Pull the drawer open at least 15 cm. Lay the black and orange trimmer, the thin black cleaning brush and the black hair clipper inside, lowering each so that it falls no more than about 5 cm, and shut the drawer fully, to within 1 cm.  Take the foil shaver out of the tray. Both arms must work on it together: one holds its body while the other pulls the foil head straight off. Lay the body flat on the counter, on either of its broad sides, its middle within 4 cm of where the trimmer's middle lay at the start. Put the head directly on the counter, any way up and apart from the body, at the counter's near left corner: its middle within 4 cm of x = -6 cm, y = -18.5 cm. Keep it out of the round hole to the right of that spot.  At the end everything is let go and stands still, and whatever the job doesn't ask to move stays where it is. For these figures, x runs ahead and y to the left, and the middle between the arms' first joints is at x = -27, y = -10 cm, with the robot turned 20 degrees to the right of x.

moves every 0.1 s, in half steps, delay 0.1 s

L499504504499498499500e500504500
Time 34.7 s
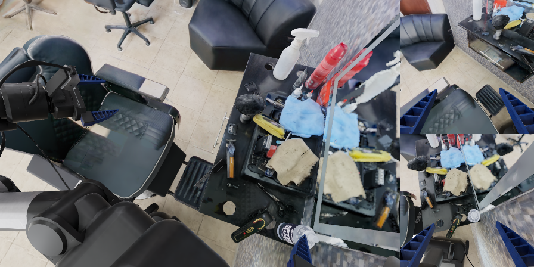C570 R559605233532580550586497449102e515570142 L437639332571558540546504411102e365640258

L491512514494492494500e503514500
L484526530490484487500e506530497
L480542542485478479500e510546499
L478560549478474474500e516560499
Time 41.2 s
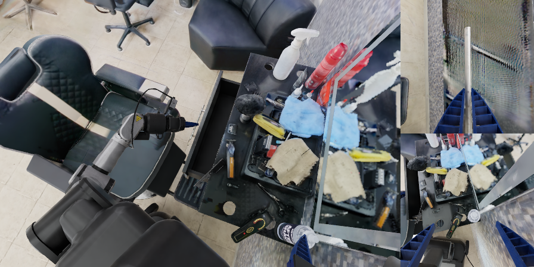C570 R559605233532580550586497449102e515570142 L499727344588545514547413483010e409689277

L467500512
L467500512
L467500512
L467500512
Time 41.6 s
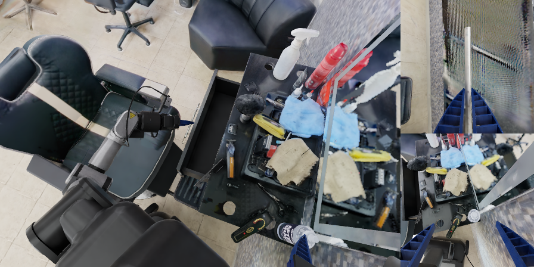C570 R559605233532580550586497449102e515570142 L493727347588545514547413483010e407688277

L474500508
L474500508
L473500510
L467500512
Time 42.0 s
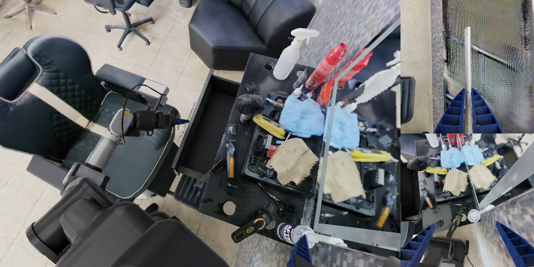C570 R559605233532580550586497449102e515570142 L488727348588545514547413483010e405687278

L467500512
L467500512
L469500511
L469500511
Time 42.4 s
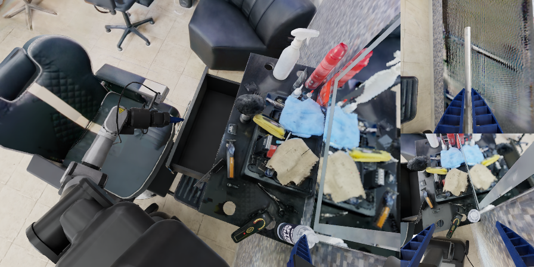C570 R559605233532580550586497449102e515570142 L483727350588545514547413483010e404686279

L474500508
L473500510
L472500511
L469500511
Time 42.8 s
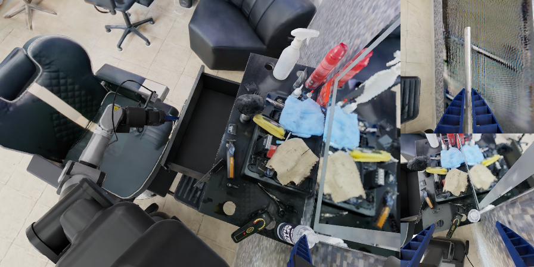C570 R559605233532580550586497449102e515570142 L477727352588545514547413483010e402684280

L473500510
L483500506499500501527
L494500503499500501527
L500500500500500500521
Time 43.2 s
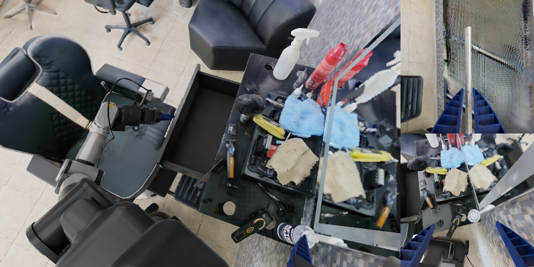C570 R559605233532580550586497449102e515570142 L474728353588545514547413484032e401683281

hold
hold
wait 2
L477460508
L455422517
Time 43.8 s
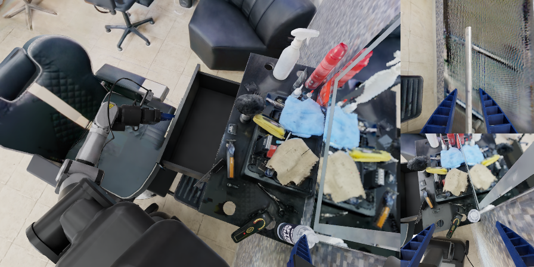C570 R559605233532580550586497449102e515570142 L473725353588545514547413484036e400682281

L474398514
L509396497e455462502
L531394486e460462505
L534400483
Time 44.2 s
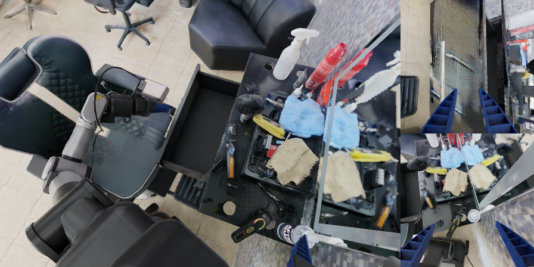C570 R559605233532580550586497449102e515570142 L472703354588545515547413485036e393676283

L538398485
L538396488
L523438492
L507480499
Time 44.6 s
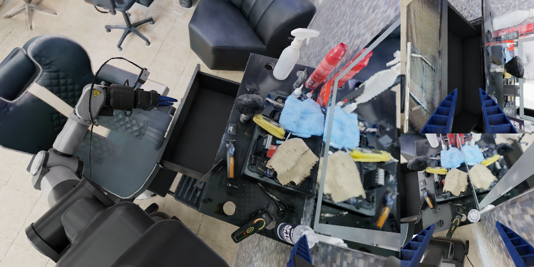C570 R559605233532580550586497449102e515570142 L479685352588545514547413483036e389671286

hold
hold
L504500496e500500500
L520496489506508500500e506502506
L543492478510516499500e515502516
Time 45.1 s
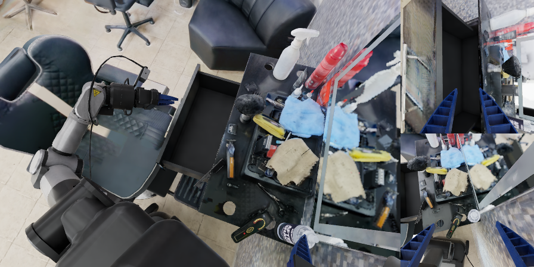C570 R559605233532580550586497449102e515570142 L481685351588545513547414481036e390670287

L565484467517526497500e525504526
L582476453523534497500e532502533
L595470440527540496500e539500540
L604466426534548495500e548498546
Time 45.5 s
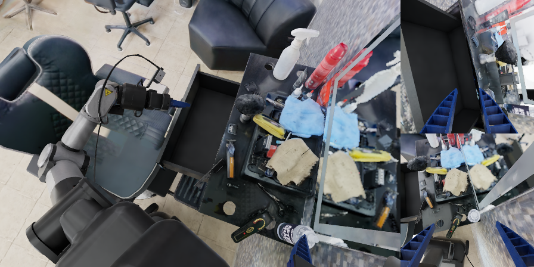C570 R559605233532580550586497449102e515570142 L496681342591542500539418459036e396670293

L608462410538554493500e555494550
L610458395544558491500e560488553
L604458384550562491500e565480554
L596460372552566491500e569472556
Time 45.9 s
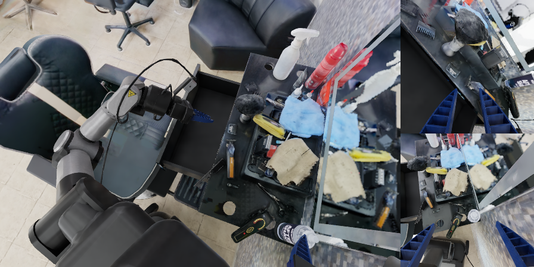C570 R559605233532580550586497449102e515570142 L518674322588541476510435425036e408668303

L583464365557568489500e573464554
L568472361561572488500e574456550
L551482360562574486500e575448547
L532490365564574488500e575440542
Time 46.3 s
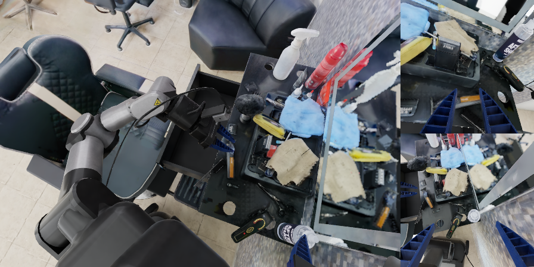C570 R559605233532580550586497449102e515570142 L532669294574549454462474411036e422660313

L515502373565574486500e572432536
L500514388567576488500e569426530
L485526405565574489500e566420525
L475532423564574491500e559416518
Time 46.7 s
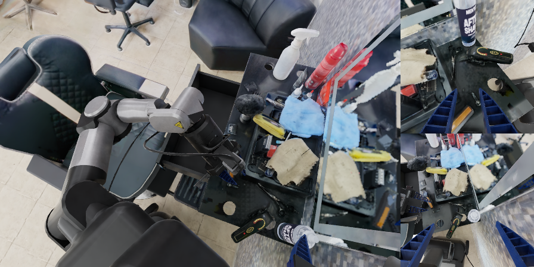C570 R559605233532580550586497449102e515570142 L533671271552568447420516442036e436646319

L467540446561572493500e555412510
L459542467559568498500e548410503
L455542488558564499500e540412498
L455538505554562500500e534414492
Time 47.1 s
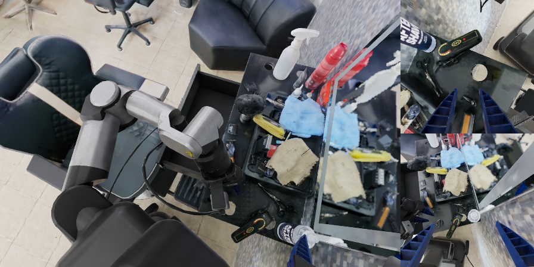C570 R559605233532580550586497449102e515570142 L525680263530586460406533499036e446629320

L453534521551556503500e527418488
L454528534548550506500e521420485
L459522541544546507500e516426482
L461516546538542507500e510434482
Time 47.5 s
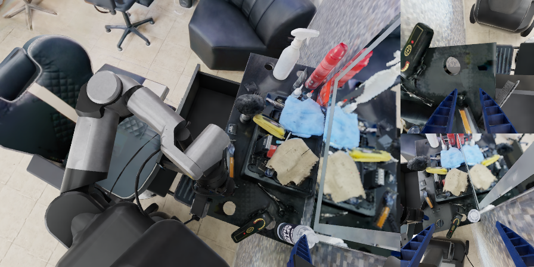C570 R559605233532580550586497449102e515570142 L516686268516597482413522545036e451614318

L464510546534536509500e504440482
L468506545528530509500e503448480
L474502539524524507500e500456483
L480500534518518507500e499466487
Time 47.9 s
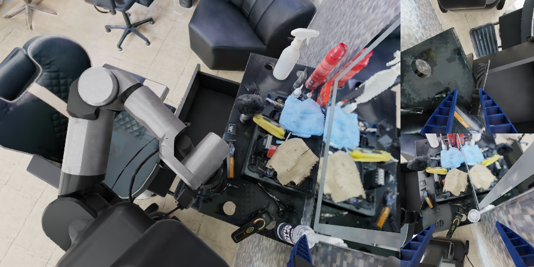C570 R559605233532580550586497449102e515570142 L510688277508600500426506567036e452603314

L486498525513512504500e499476490
L490498515508506503500e497486494
L496498507e497494497
hold
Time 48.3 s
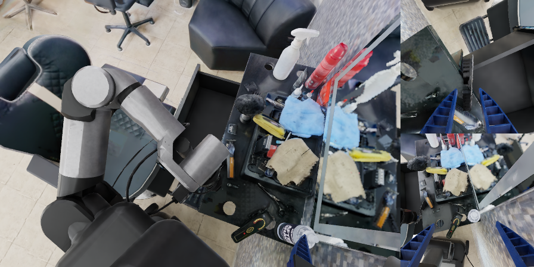C570 R559605233532580550586497449102e515570142 L508687280506600506429500571036e452600313

hold
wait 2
L500512500
L501524501500504500500
L499532499
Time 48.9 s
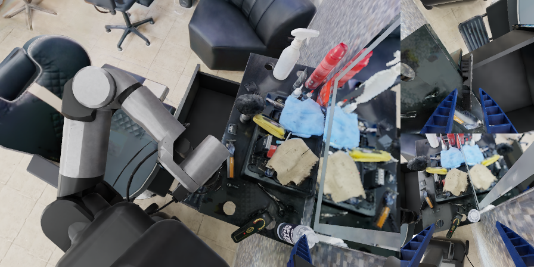C570 R559605233532580550586497449102e515570142 L508689281507600507431500572036e453600313

L499532499497504500500
L499532499
L500532500499504501500
L499524499
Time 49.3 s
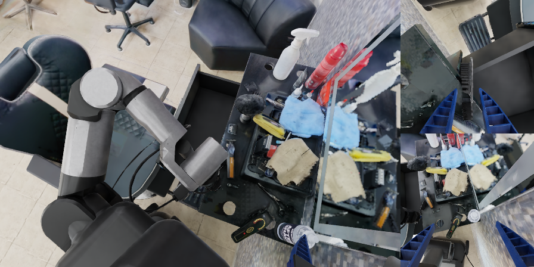C570 R559605233532580550586497449102e515570142 L508695281507600506433500574036e454603314

L499516499
L499512499
L499508499500500500464
L499504499500500500464
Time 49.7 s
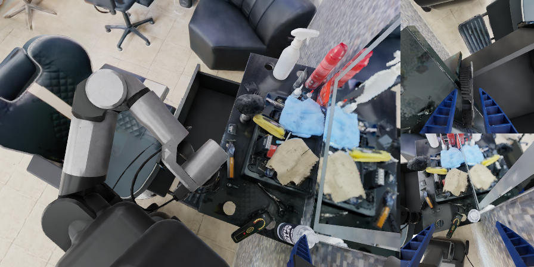C570 R559605233532580550586497449102e515570142 L508698281507600506433500574022e455604314

L499502499500500500478
L499502499499500501483
L499502499499498501483
L499502499500498500483
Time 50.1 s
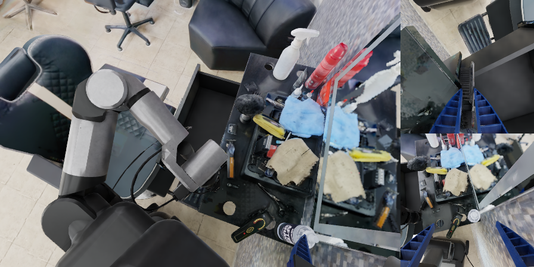C570 R559605233532580550586497449102e515570142 L508698281506600506433500574018e454604314

L490466504
L480428511
L473410524
L462416529
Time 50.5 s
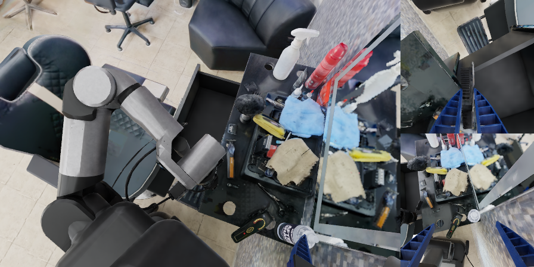C570 R559605233532580550586497449102e515570142 L504687283505600506433500574018e447600314

L454422534
L454424534
L452426533
L452426533
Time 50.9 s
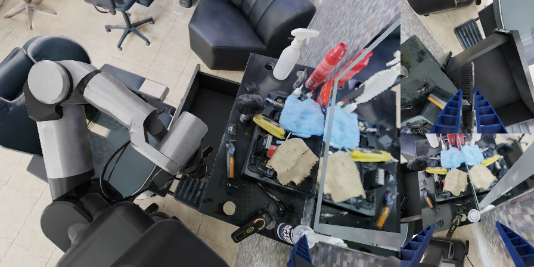C570 R559605233532580550586497449102e515570142 L493673289505600506433499574018e432595313

L473454521
L497482508
L503496500
L503496500
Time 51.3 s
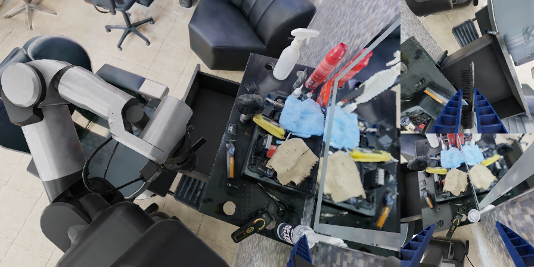C570 R559605233532580550586497449102e515570142 L490667292506600506433500574018e425594312

hold
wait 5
L504502504e501504501
L520512517497496500490e513510507
L541530536494488500490e528520514
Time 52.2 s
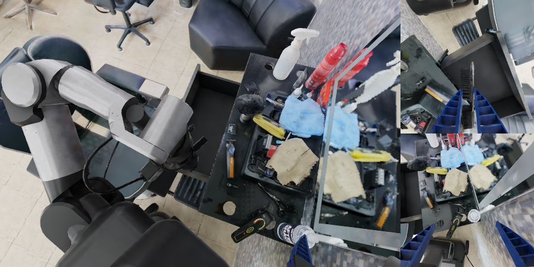C570 R559605233532580550586497449102e515570142 L492667293507600506432500573018e427596313

L555552556493482501490e544530519
L560574573494478503490e554542523
L556598588497474506490e559556523
L543622598500474508490e562568523
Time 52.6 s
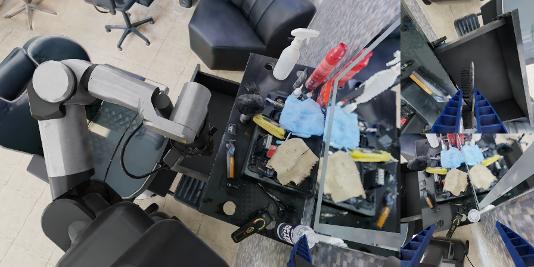C570 R559605233532580550586497449102e515570142 L504680308506600504422502562018e437603316

L524642605504474513490e561578519
L503654606507476516490e558586513
L482658599510480518490e552590508
L464652589511484520490e544588502
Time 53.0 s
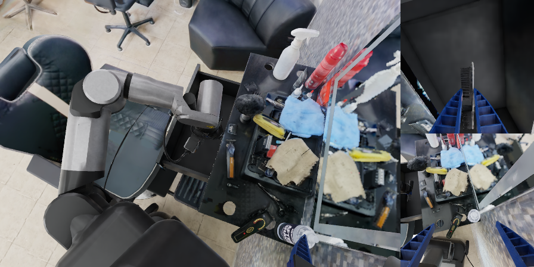C570 R559605233532580550586497449102e515570142 L507709330495599510413491548018e448618319

L454638573513488519490e535582496
L453614558511492517490e526570495
L459586538508494514490e518556493
L472552522506498509490e510534496
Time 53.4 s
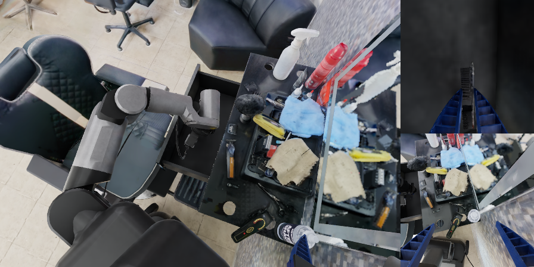C570 R559605233532580550586497449102e515570142 L500730341484597517412479542018e454631319

L486522508e503514497
L497506503
hold
hold
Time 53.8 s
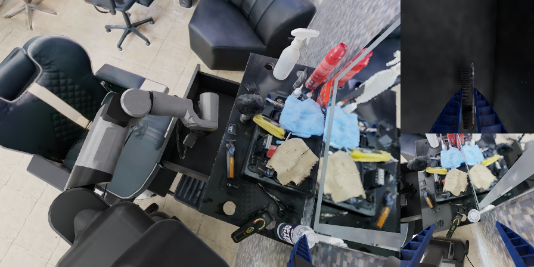C570 R559605233532580550586497449102e515570142 L498735343482597518412476541018e455635318

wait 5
L497512500
L497524500
L496524499
L497516500
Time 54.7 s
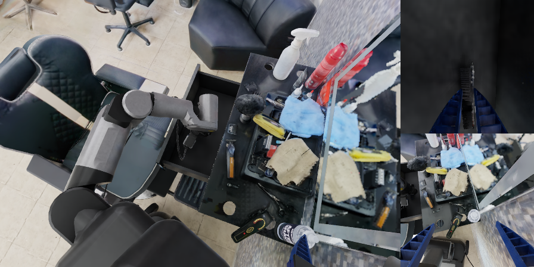C570 R559605233532580550586497449102e515570142 L498738343482597518412476541018e455636318

L499512501
L499508501500498500518
L499502499500500500518
L499500499500500500515
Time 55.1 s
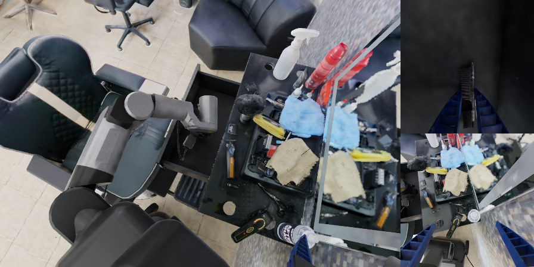C570 R559605233532580550586497449102e515570142 L498740343482597518412476541032e456638318

hold
hold
hold
hold
L501452496500500500518
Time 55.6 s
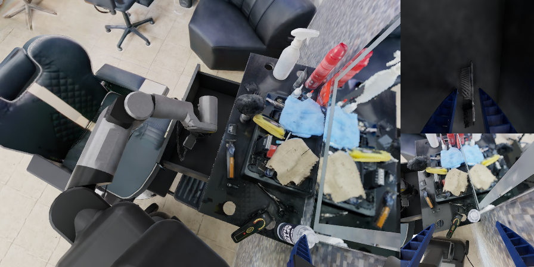C570 R559605233532580550586497449102e515570142 L497740343482597518412476541034e455635318

L502402490500500500518
L510378482501500499510
L510380470
L512386461500500497500
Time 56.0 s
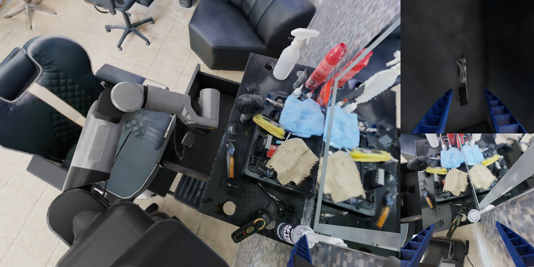C570 R559605233532580550586497449102e515570142 L497719339481597518412475541052e451624319

L510386456501498496500e486412491
L512392446504496490500e483406486
L512392446509494486500
L512400435507490482500
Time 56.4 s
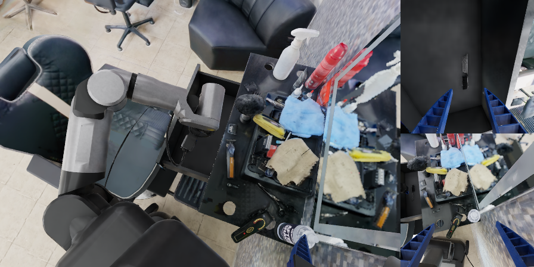C570 R559605233532580550586497449102e515570142 L499697329486597519409480536052e447609317

L515404427509488477500
L510442456506494486500e480452483
L504480487e494474489
hold
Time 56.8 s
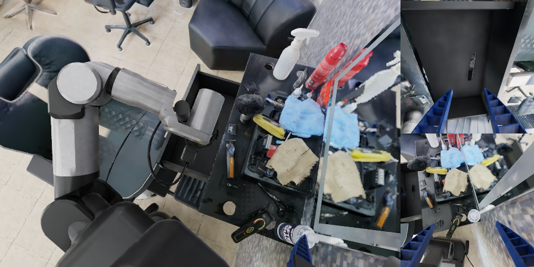C570 R559605233532580550586497449102e515570142 L501685320494597522405488530052e443600315

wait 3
L503498497e500498500
L511498494504498496500e507498499
L524500490507494493500e516498496
L535500485510492490500e526498495
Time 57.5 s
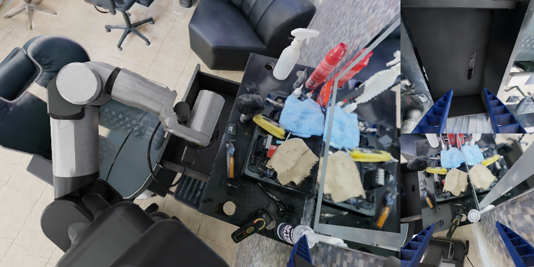C570 R559605233532580550586497449102e515570142 L503685319496597525404489527052e445599314

L544498479511490486500e531496492
L551498472511490483500e537496489
L555498468511488480500e541496488
L557498461510488479500e544496485
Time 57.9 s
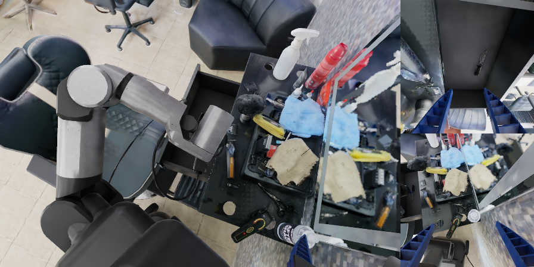C570 R559605233532580550586497449102e515570142 L513685314505594533401499516052e451599312

L557498458510490479500e543496483
L554498455509492477500e541498482
L550500454504492479500e537498483
L543500455502494479500e533498485
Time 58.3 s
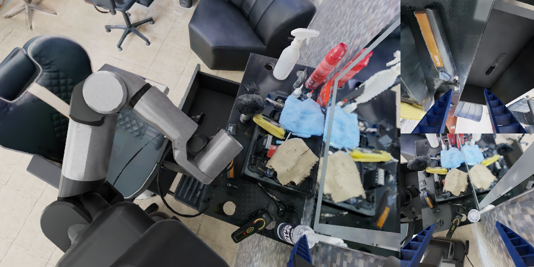C570 R559605233532580550586497449102e515570142 L523685305516591538401514508052e459598309

L537498461502496482500e526498486
L527498468500498489500e521500487
L517498480499498493500e514500492
L509500492e506500497
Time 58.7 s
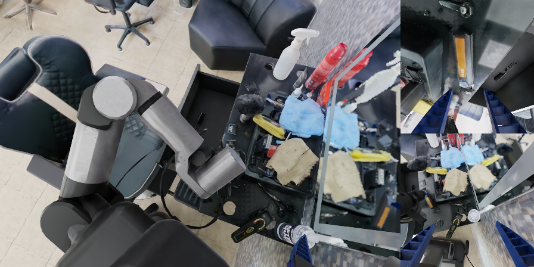C570 R559605233532580550586497449102e515570142 L529685299524589539403524505052e463598307

hold
hold
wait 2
L504510499
L507522499501502499500
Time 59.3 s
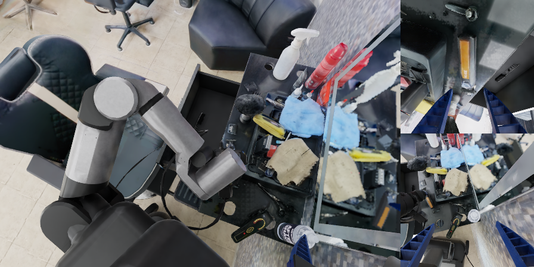C570 R559605233532580550586497449102e515570142 L530685299525589539403525505052e464598307

L506530500
L506532500
L507532499500502503500
L506532500
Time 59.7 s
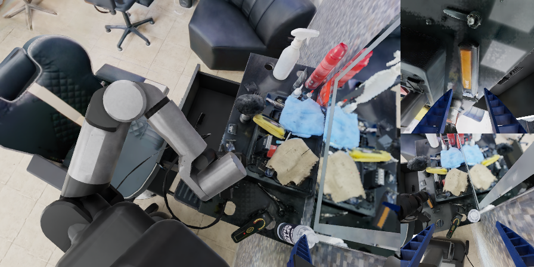C570 R559605233532580550586497449102e515570142 L531691299525588539403525507052e467601307

L506530500
L504522501
L503514500
L501506501500500500460
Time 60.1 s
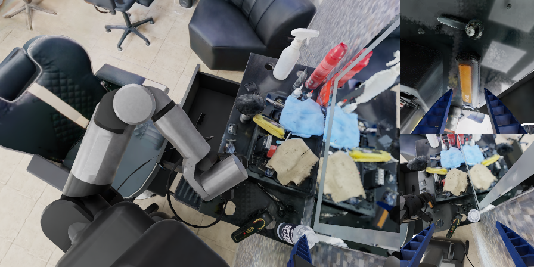C570 R559605233532580550586497449102e515570142 L533695299525589539403524507052e469603306

L499504501500500500460
L499502501500500500462
L499502501500500500470
L499502501500500500470
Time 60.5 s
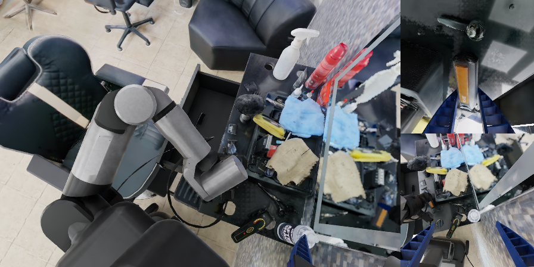C570 R559605233532580550586497449102e515570142 L533695299525588539403524508031e469604307

L499502501500498500470
L493470510500500500490
L490438518
L497418534500504497490
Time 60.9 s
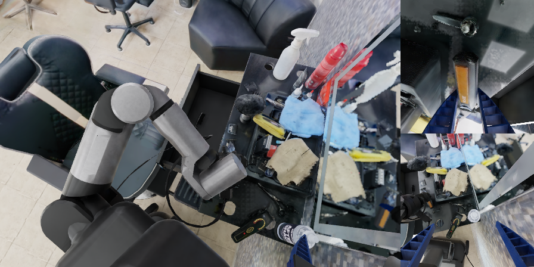C570 R559605233532580550586497449102e515570142 L531691300524589539403523508031e465601307

L500422542
L497428551500504497490
L498430552501506499490e446492516
L501456533e469500511
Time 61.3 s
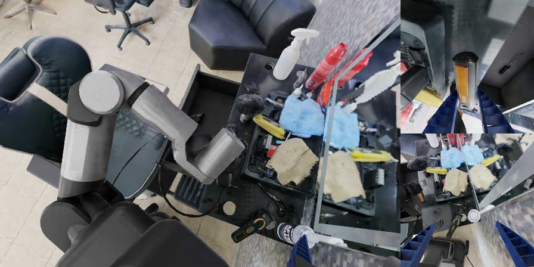C570 R559605233532580550586497449102e515570142 L530676310526589538404523513031e456597310

L503484509
hold
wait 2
L493510518500500497490e484508510
L468542562499498496490e450530529
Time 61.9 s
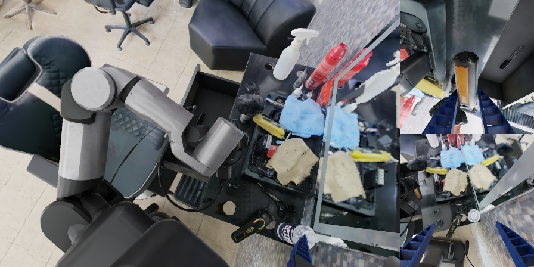C570 R559605233532580550586497449102e515570142 L530675312528588538404525513031e450599312

L428584610e411552543
L390610622e386562541
L379608599501498504490e388554526
L408576557e424536511
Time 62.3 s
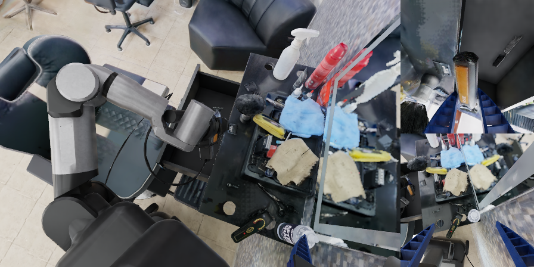C570 R559605233532580550586497449102e515570142 L512693334528588539404525512031e436606318

L457534519e467514504
L491506503
hold
hold
